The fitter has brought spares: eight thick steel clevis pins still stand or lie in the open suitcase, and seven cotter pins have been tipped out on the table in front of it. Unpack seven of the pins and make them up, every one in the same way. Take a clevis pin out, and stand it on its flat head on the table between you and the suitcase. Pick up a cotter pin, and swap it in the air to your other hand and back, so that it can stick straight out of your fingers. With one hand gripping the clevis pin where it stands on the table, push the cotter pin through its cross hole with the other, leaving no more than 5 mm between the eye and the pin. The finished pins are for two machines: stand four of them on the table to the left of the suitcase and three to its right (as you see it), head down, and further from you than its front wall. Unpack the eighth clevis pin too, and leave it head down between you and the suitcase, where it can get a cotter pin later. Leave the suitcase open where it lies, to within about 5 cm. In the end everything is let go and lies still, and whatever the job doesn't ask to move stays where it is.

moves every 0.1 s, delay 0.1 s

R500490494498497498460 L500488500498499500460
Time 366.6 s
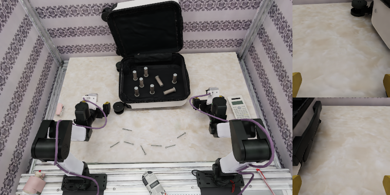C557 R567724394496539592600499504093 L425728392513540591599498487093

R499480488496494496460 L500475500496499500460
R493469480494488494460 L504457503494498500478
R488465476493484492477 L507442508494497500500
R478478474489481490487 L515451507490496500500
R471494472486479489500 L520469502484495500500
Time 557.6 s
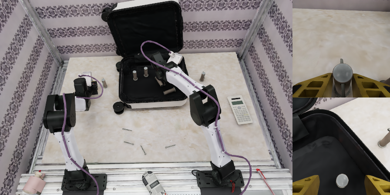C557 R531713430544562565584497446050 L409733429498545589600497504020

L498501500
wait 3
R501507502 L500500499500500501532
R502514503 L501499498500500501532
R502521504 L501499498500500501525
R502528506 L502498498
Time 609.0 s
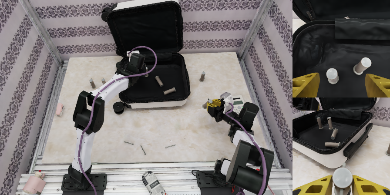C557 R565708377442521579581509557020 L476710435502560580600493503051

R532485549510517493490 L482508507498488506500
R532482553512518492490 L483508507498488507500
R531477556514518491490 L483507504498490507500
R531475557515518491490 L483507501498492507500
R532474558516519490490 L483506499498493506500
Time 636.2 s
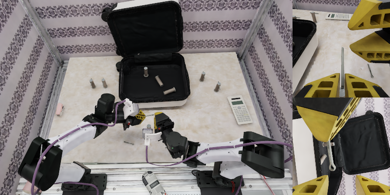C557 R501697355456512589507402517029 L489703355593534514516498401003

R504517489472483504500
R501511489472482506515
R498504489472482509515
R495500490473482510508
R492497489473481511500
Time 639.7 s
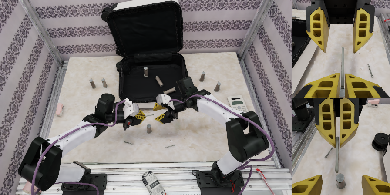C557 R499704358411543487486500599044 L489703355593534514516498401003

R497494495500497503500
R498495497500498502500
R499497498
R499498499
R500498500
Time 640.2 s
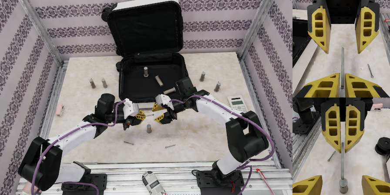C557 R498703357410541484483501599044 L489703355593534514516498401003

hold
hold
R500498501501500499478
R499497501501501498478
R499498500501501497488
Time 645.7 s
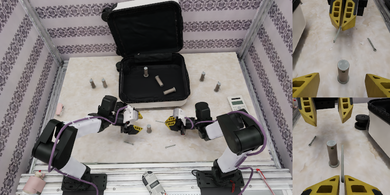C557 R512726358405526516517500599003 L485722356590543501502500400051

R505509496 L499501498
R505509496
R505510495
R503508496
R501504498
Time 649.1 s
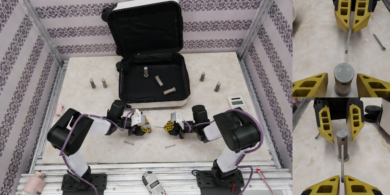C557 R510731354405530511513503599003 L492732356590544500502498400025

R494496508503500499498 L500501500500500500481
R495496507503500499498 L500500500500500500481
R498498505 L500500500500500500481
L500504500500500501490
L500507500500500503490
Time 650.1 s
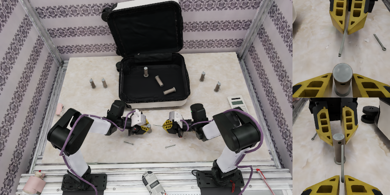C557 R509730356406531512513501599003 L492732356590543501502498400020

R499498500 L499507500
R499498500 L499507500
L499507500
L499507500
L499507500
L499507500
L499507500
L499507500
L499507500
L499507500
L499507500
L499507500
L499507500
R499499500 L499507500
R498500499 L499507500
R496500499 L499507500
R496500500 L499507500
R497500501 L499507500
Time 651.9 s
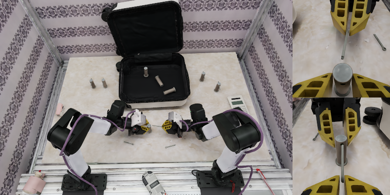C557 R508730355406531511512500599003 L493732356590543501502498400020

R499501501 L499507500
R499501502 L499507500
R500501502 L499507500
R500502501 L499507500
R500502501 L499507500
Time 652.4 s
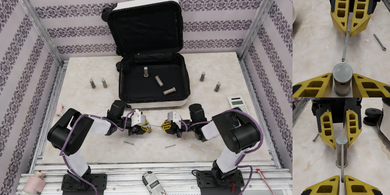C557 R507730355406531512512499599003 L493732356590543501502498400020

R501502501 L499507500
R501503500 L499507500
R501504499 L499507500
R501504499 L499507500
R501504499 L499506500
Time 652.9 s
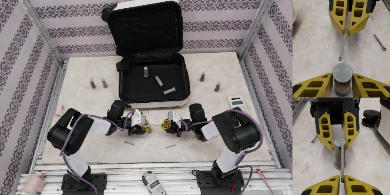C557 R507729356406530513513498599003 L493732356590543501502498400020

R501504498 L499507500
R501503498 L499507500
R501503499 L499507500
R501502499 L499507500
R501502499 L499507500
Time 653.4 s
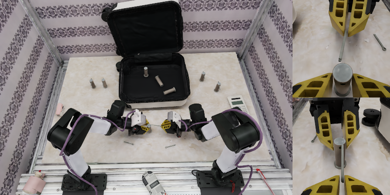C557 R507730356406531513513499599003 L493732356590543501502498400020

L499507500
L499507500
L499507500
L499507500
L499507500
L499507500
L499507500
L499507500
L499507500
L499507500
L499506500
R500502498 L499507500
R501502498 L499507500
R501502499 L499507500
L499507500
L499507500
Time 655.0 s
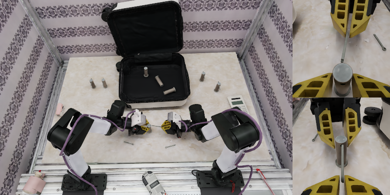C557 R507730355406531512513500599003 L493732356590543501502498400020

L499507500
L499507500
L499507500
L499507500
L499507500
L499507500
L499506500
L499506500
L499507500
L499507500
R498499500498501501498 L499507500
R496500500496501501498 L499507500
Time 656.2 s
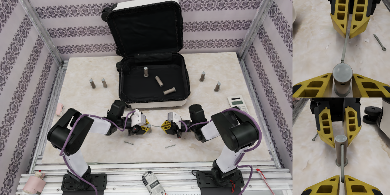C557 R507731355406531512513500599003 L493732356590543501502498400020

R495500500496502501498 L499506500
R494501500496502501498 L499507500
R493502500 L499507500
R493504501 L499506500
R494504500 L499507500
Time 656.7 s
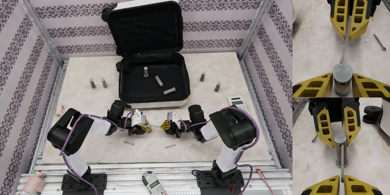C557 R506731355405530512514503599003 L493732356590543501502498400020

R495504500 L499507500
R496504499 L499507500
R497504497 L499507500
R498504496 L499507500
R498505494 L499507500
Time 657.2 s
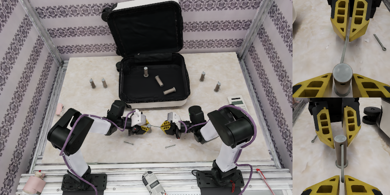C557 R506732355405529513514502599003 L493732356590543501502498400020

R498504492 L499507500
R497504491497500498498 L499507500
R496503492497500498498 L499507500
R496503492496500498498 L499506500
R497503491496500498498 L499507500
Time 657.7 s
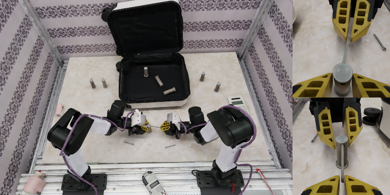C557 R506732355405529514515500599003 L493732356590543501502498400020

R498503491495500498498 L499507500
R498503492495500498498 L499507500
R497503492495499498498 L499506500
R500500500500500500498 L499507500
R500500500 L499507500
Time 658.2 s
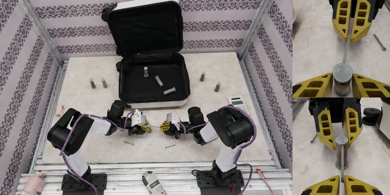C557 R505731355406529515516499599003 L493732356590543501502498400020

L499507500
L499507500
L499507500
L499507500
L499507500
L499506500
L499507500
L499507500
L499506500
L499506500
R500499503500494497498 L499507500
R500499506499488495498 L499507500
R499498506498488494498 L499506500
R501497505498489492498 L499507500
R502495506499491490498 L499507500
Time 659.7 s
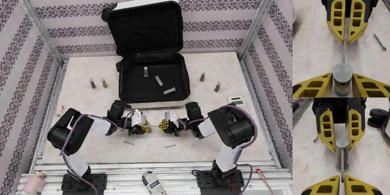C557 R504731356405531505505499600003 L493732356590543501502498400020

R503494506499493490498 L499506500
R502493506499493489498 L499506500
R502491507500493489498 L499506500
R500491506500496491498 L499507500
R497491505502498493498 L499506500
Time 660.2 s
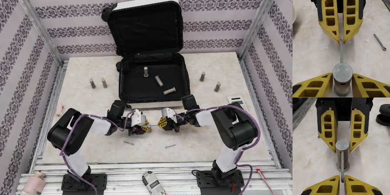C557 R503730357409540493493502600003 L493732356590543501502499400020

R494493504503500496498 L499506499
R491492505503501497498 L498506499
R488492505503501497498 L498506499
R486492505503501497498 L498506499
R485492505502501498498 L498506499
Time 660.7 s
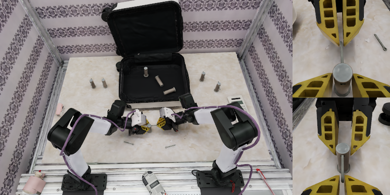C557 R501730357410543492491501600003 L493732356590543501502499400020

R485493505 L498506499
R486493505 L498506499
R486493505 L498506499
R487493506 L498506499
R486493506 L498506499
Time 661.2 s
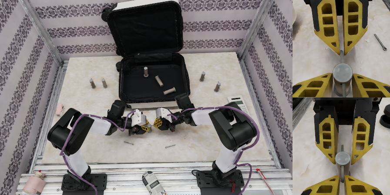C557 R498730357411544492492501600003 L493732356590543501502499400020

R486493506 L498506499
R486493506 L498506499
R489493506 L498506499498500503490
R491493506 L498506499498500503490
R492493506 L498506499498500503490
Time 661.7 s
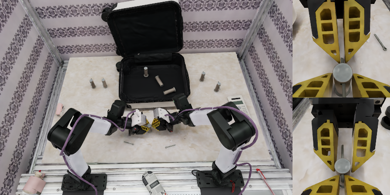C557 R496730357411544492492501600003 L493732356590543501501499400020

R492493506 L498506499
R492493506 L498506499
R492493506 L498506499
R493493506 L498506499
R493493506 L498506499
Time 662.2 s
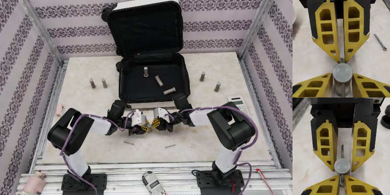C557 R496730357411545492493503600003 L493732356590543501501499400020

R493493506503500500535 L497495499499500499490
R493493506503500500535 L496484499499500495490
R501493505503500500523 L496485499499500495490
R515499506 L497485498499500495490
R525497507501502497500 L497485498499500495490
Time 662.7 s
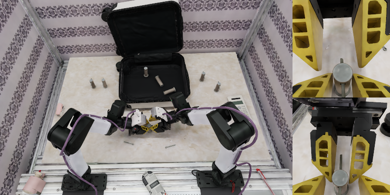C557 R493728357410544492491499600036 L493732356590543501502499400020

R531492508501502496500 L497485498499500495490
R527478511503501493514 L497485497499501495490
R520463513505500491514 L497486497499501495490
R514466509505500491508 L498486497500501495490
R514470509504501488500 L500481498501502492490
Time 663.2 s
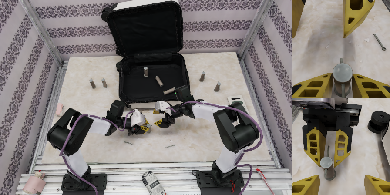C557 R498721364412548496492494600050 L492732356590543501503497400020

R515476508501503485500 L502477499502502490490
R513473511502503483500 L504473501504503488490
R514471517504503481500 L503464504506502482490
R517474519505503478500 L503454506508501477490
R521488521505503476500 L496449509511498476490
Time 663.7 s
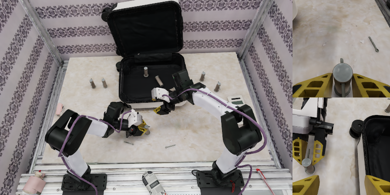C557 R498705374419559504494484599050 L489731354593537501506489401020

R525507522503503473500 L492446512513495478490
R530522522501504472500 L483449515514491483490
R532525524502504471500 L477451517515488488490
R534520527504503472500 L472455518515486491490
R534516530506503473500 L470461519513484494490
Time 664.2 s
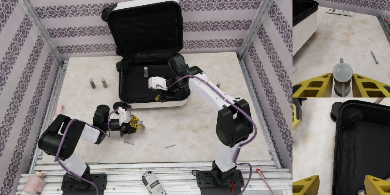C557 R501701387436576515493475596050 L481721357596523516519488402020

R535515531506503474500 L469467519512482496490
R536516530506503473500 L467471520511481498490
R536516530506503473500 L465473522509480499490
R536517530506503472500 L464475523508479500490
R536522526504503472500 L463478522506478501490
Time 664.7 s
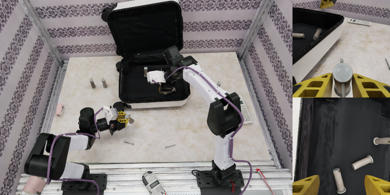C557 R507703402458586528488464592050 L467713361591518538540493409020

R535527523503503471500 L463480520505478501490
R533533515501503472500 L461481520505478502490
R529535509500502473500 L460481521505478502490
R524532503499501475500 L460481521505478502490
R521526502499501478500 L460480521505478502490
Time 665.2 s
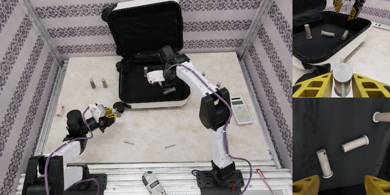C557 R513712412482592535481462590050 L452708366578518561562494422020

R520521502499501481500 L461481522505478502490
R520518501498501483500 L462480523505478502490
R520516500498501485500 L467482530506477503490
R519515499497501486500 L470482536507477503490
R519514497497501487500 L476483544509476504490
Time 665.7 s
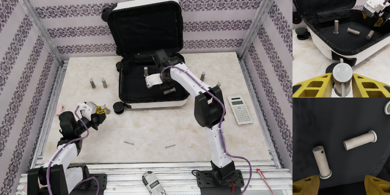C557 R514718414495593537476463590050 L439708371560522577580491441020

R518514497497500487500 L479483552510475504490
R518514497497500487500 L482477558514475505490
R517515497497500487500 L481466563519474505490
R516512497497500489500 L482454555523479505490
R516509496496500491500 L482450556524479505490
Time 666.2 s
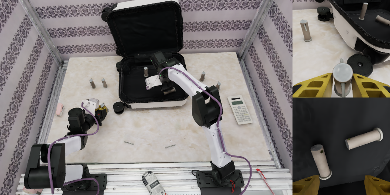C557 R515722415502593537474464590050 L434720381539535585592488462020

R515506496497500492500 L483450558524478504490
R515505495497500492500 L484456563522476504490
R516506494496500492500 L484459564521474503490
R515506494496500492500 L482461561520474503490
R513506495497500494500 L482463559519475503490
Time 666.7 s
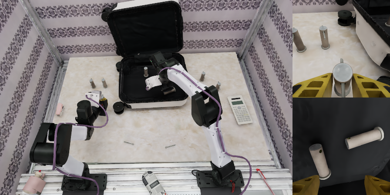C557 R515722415504593538473465590050 L431723395519536591598495481020

R511505496497501495500 L484470550515479503490
R508503497498501497500 L486478543511482502490
R506503498 L490486533506487501490
R503502500 L493494527502490501490
L495491522503493501490
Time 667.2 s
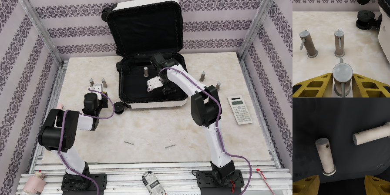C557 R518723414509593535471468590050 L428727406503540592600497498020

L497492520504494502490
L497492520504495502490
L498486522507495502490
L498485522508495502490
L498487521507496502490
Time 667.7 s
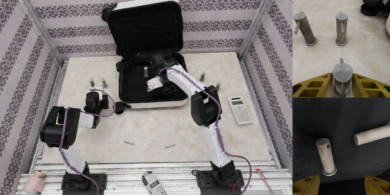C557 R518723414509593535471469590050 L427733405501548588600497500020

L498487520507496502490
L498490519507496502490
L498493517506496502490
L498493517506496502490
L498496515505496503490
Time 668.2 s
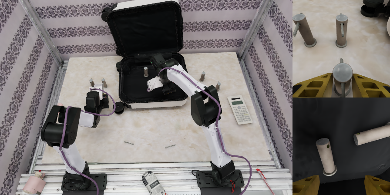C557 R518723414509593535471469590050 L427733407501548588600496501020

L498499514504496503490
L498501513504496503490
L497504512503496503490
L497504511503496503490
L497504510502496503490
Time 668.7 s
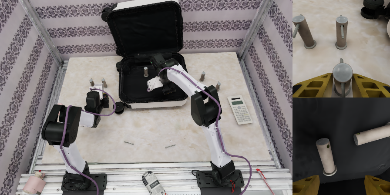C557 R518723414509593535471469590050 L427733407501546589600496501020

L497504510502496503490
L497504509501496503490
L497504509501496503490
L498504509501497503490
L497504507501497503490
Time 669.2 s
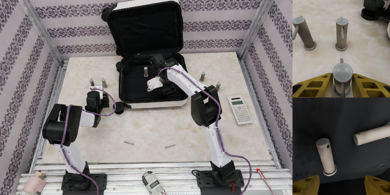C557 R518723414509593535471469590050 L427733409500545589600496502020

L497504503500498502490
L498503500
L498503499
L498503499
L498503499
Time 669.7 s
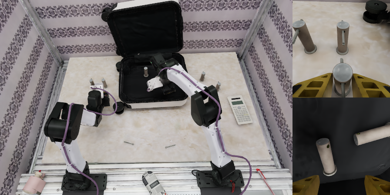C557 R518723414509593535471469590050 L427733410498543590600497503020

L498503499
L499503499
L499503499
L499503499
L500503499
L500503498
L500503498
L500503498
L500503498
L500503498
L500503498
L500503498
L500503499
R500506499499499497496 L499502499499500501532
R501512498498498494500 L500501500499500501532
R501519497497497492500 L500499500499500500525
R503522495496497490500 L501489504504500499500
R503519495497497490500 L502476503507501499500
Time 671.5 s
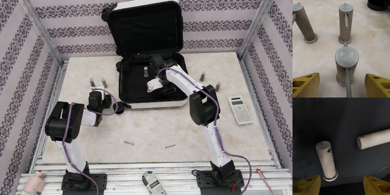C557 R518727414512594533470472591048 L426738408496550586600500504051

R502515495497497490500 L503467500508501499500
R500511495498497491500 L504455493508501498500
R499509494498497492500 L504442487510501498500
R499508492498498493500 L506438483509503499480
R500508492498498493500 L508444479507505501480
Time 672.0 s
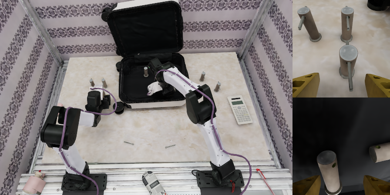C557 R519734414518593531467477591048 L426731405496551586600500504046

R499507493498498494500 L511458475502510505489
R499507493498498494500 L514470471498514508500
R499507493498498494500 L517477471495518510500
R499507492498499494500 L520480470493521511500
R499505492498499495500 L522481470492524512500
